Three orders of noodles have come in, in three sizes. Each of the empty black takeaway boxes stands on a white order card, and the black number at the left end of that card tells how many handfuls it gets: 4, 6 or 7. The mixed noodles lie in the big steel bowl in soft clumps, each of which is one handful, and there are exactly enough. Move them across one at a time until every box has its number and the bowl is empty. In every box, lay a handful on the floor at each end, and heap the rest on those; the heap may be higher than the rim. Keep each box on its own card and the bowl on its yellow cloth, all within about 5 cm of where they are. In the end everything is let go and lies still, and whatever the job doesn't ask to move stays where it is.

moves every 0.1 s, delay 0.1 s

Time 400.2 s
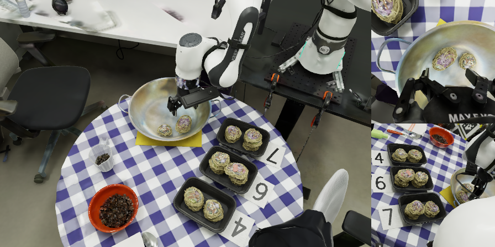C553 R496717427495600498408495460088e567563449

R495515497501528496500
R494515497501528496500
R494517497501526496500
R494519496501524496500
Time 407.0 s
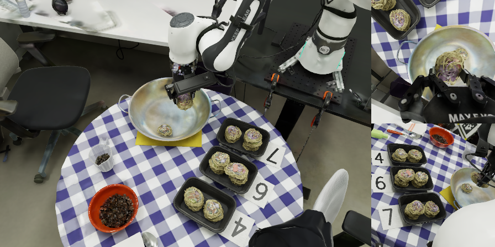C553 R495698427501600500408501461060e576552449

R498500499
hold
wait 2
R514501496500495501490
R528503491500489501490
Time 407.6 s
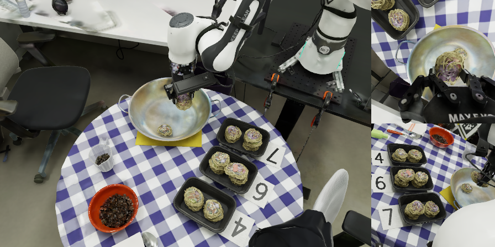C553 R494698427500600500408500460060e576552449

R533503491500488500490
R543501490501485500490
R548497490501482501490
R550493491500481501490
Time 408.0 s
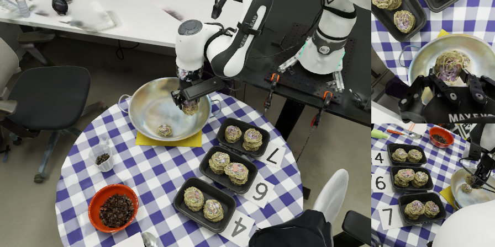C553 R502702422499600501414500449060e577552447

R554492491500480501490
R555491492500480501490
R553492494501481501490
R554493494501480501490
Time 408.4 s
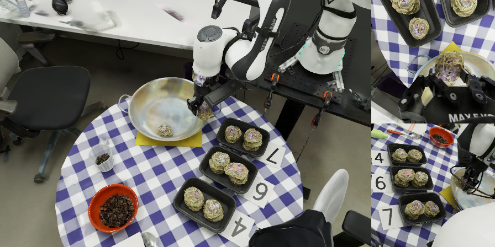C553 R515703418498600501424500434060e582548446

R555494493501480501490
R553495494501481501490
R552500494500480501490
R550505495500480501490
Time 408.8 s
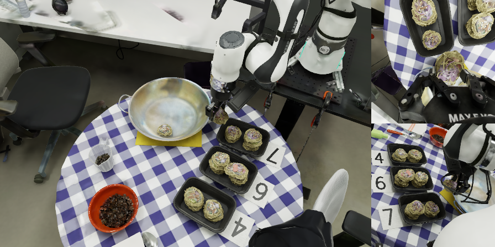C553 R529704413497600502438500422060e586546444

R546508497501481501490
R538518499501483500490
R528525501501486500490
R519530504501489501490
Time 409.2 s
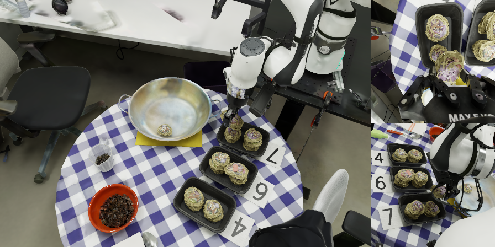C553 R541708410496600501451499413060e587547440

R510524506501492501490
R504523507501495501490
R499519507501496501490
R495518507501497501490
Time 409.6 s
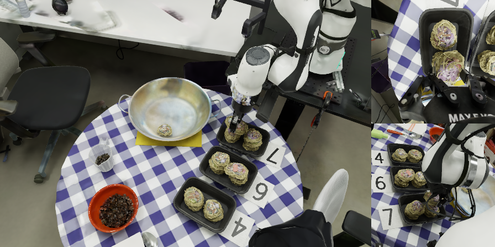C553 R545716410496600501455499411060e584551436

R494514506501497501490
R494513506
R495511506
R495511507
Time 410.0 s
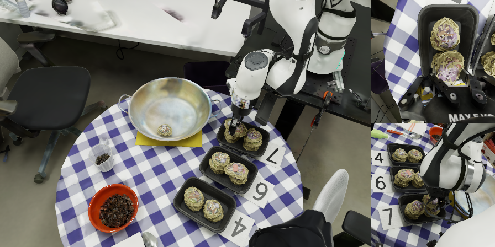C553 R544720410496600501456499410060e582555434

R495508507
R495505507
R495503507
R496503507
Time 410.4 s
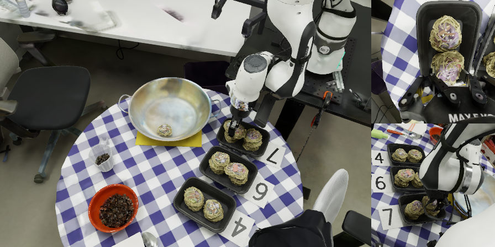C553 R544722410496600501456499410060e581557433

R497505507
R498506506
R498506505
R498504504
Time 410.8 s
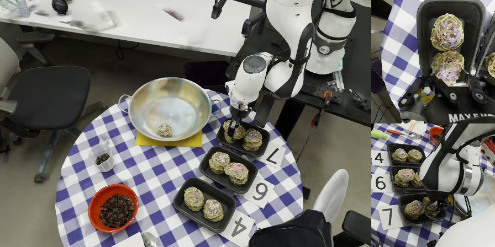C553 R544723411496600501456499410060e581558433

R497502504
R497500504501499500525
R497499504501499500525
R498499504501499500525
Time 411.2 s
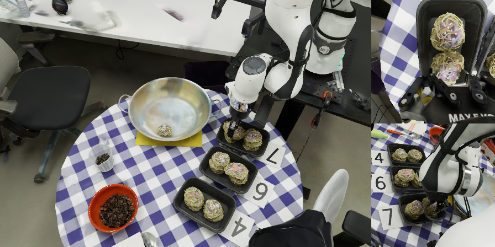C553 R543724410496600501457499410063e580559432

R499499504501499500519
R500499503501500500510
R501499502
R502499501
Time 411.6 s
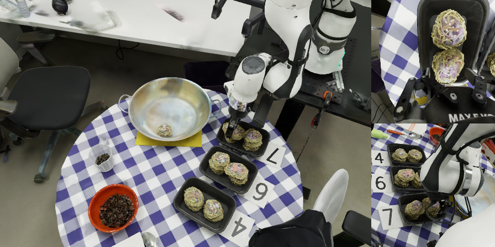C553 R543724411495600502457500410085e580559432

R502500500
R502500500
R502500501
R502500501
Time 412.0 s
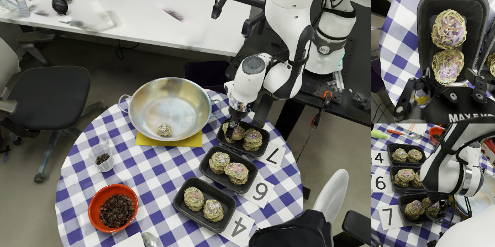C553 R543724411495600502457500410085e580559432

R502500502
R502500502
R501500502
hold
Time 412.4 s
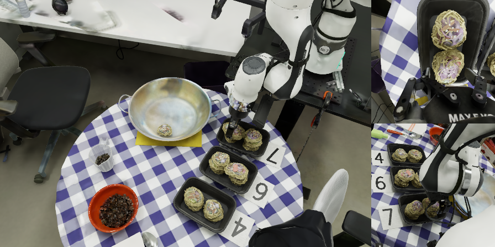C553 R543724411495600502457500410085e581558432

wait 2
R501495500
R501491500
R501484499
R501477499
R500463499499502500500
R500451500499503500500
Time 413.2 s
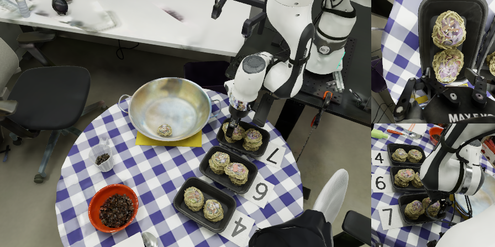C553 R543722411496600503457500410085e582556433

R489448501499511500500
R479448503499518500500
R467460505499524500500
R460472505499527499500
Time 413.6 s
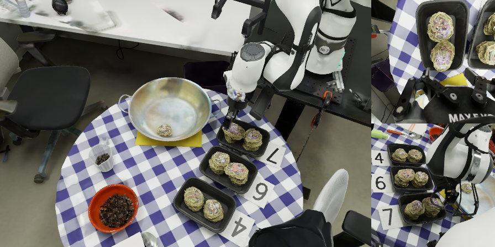C553 R539710411496600503448500415085e587548438

R467485503499521499500
R462495502499521499500
R458501503499523500500
R464504501499519500500
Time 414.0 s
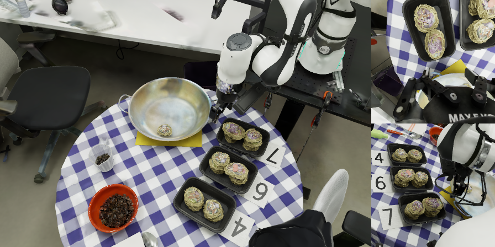C553 R528703413497600502429500430085e587546441

R459508501499521500500
R455512501499523499500
R462511501499519499500
R457512501499520500500
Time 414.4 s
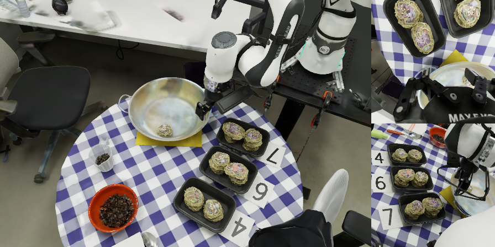C553 R518704414498600502417499445085e584549441

R453513502499523500500
R461511500499519500500
R457512501499521499500
R453513501499523499500
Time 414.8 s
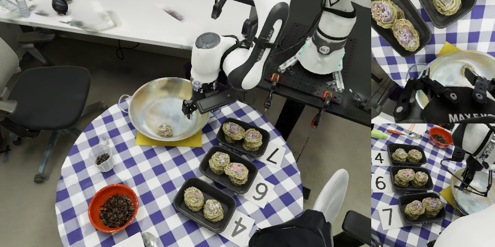C553 R508706415498600501408499460085e580554440

R460511501500519499500
R455512501500521500500
R453513502499523500500
R460512501499519500500
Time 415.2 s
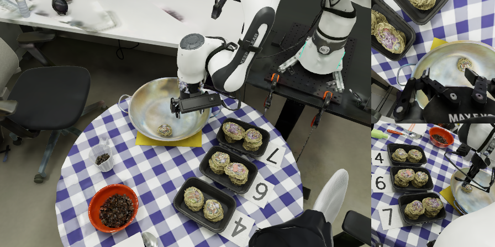C553 R499707416499600501403499477085e576558439

R458513502499520499500
R459513502499520499500
R460512502500519500500
R468511501500514500500
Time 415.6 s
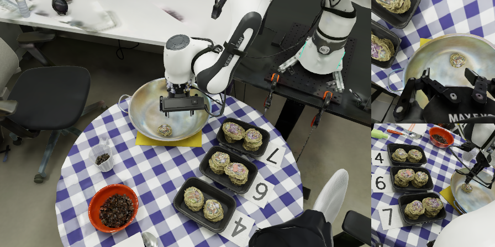C553 R488709417500600500400500497085e572564438

R472510501500513500500
R475510501499512500500
R475508501499512500500
R477508502500511500500
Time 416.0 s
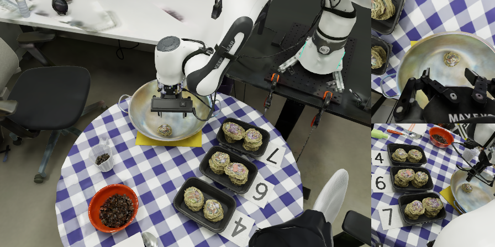C553 R483710417499600500400499505085e570568437

R479507503500510500500
R480507502500509500500
R481507502500508499500
R482507502499508499500
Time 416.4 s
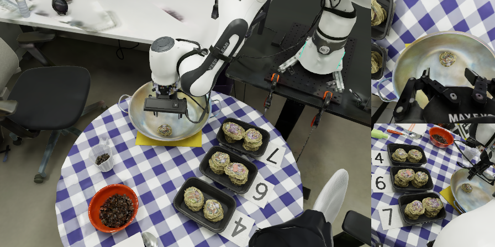C553 R480711417500600500401499512085e568571437

R483507502499507500500
R486507503500506500500
R489506503500505500500
R491505502500504500500
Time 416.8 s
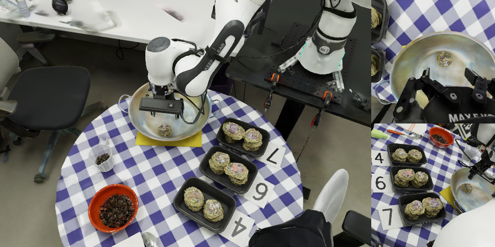C553 R477711417500600500401500516085e567573437

R492505502500503500500
R493504502500503500500
R493504502500503500500
R494504502
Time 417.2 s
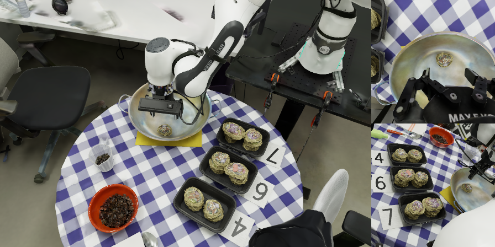C553 R476712417500600500402500518085e567574437

R495503502
R497502501
hold
hold
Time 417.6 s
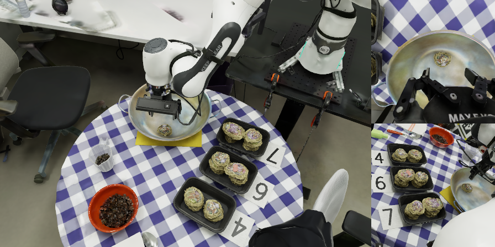C553 R475713418500600500402500519085e566575437

R502499498
R502499498
R502499499
hold
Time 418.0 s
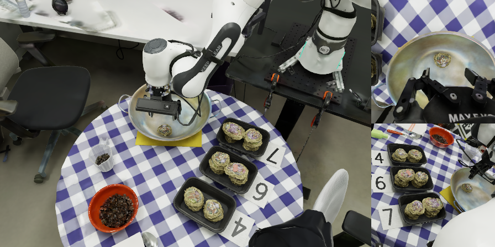C553 R475713417500600500402500519085e566576437

hold
R501499502
R501499502
hold
hold
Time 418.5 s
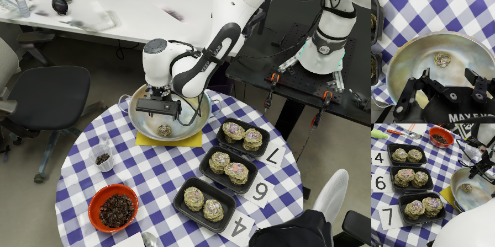C553 R475713418500600500402500519085e566576437

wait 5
R501513500
R502528499
R501528499
R498536500
R493541499
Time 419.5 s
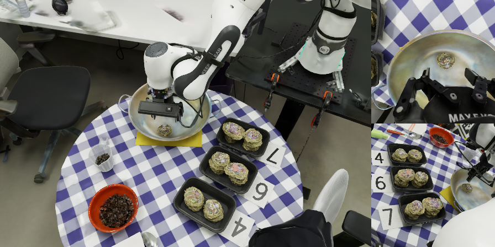C553 R478718418502600500402502519085e565578437

R490542498
R488542497
R487537497499501503500
R487532496499501503500
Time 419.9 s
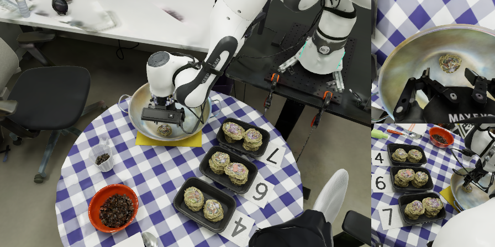C553 R479727418503600501402503519085e563584437

R487526496499501503500
R487523496499500503500
R488518496499500503500
R488516496499500503500
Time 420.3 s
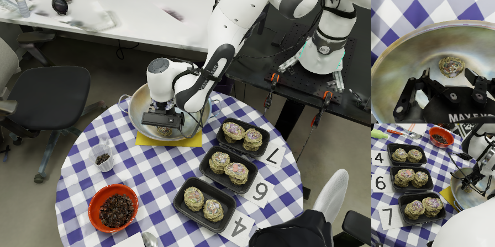C553 R478732418503600501402503519085e562588437

R489513496499500503500
R489511496499500503500
R490510497499501503500
R491509497499501503500
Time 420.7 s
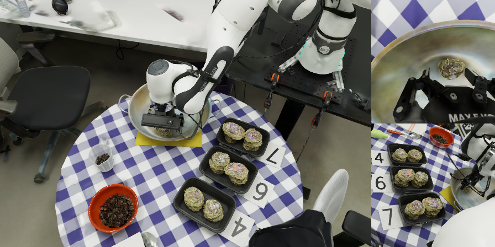C553 R478733418503600501402502519085e561590437

R491509497499501503460
R491509497499500503460
R492509497499500503460
R495507498499500502460
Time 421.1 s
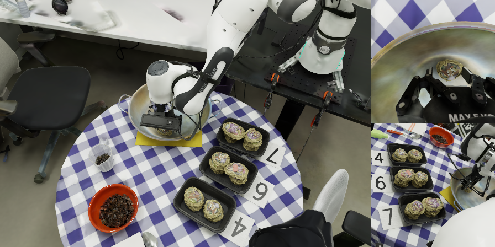C553 R476734418501600501402501519067e561591437

R497504499499500501460
R499505500499500500460
R500505500500499500460
R500505500500499500460
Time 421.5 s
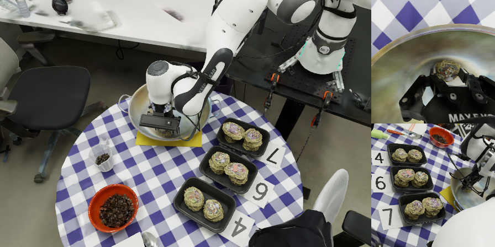C553 R475734417500600500402500520055e561592437

R500505501500499500460
R500505501
R500505501
R500505501
R500505501
R500501501
R500496501
R500480501500497500490
R501464501500496500490
R501447501500488500490
R504433503501481499490
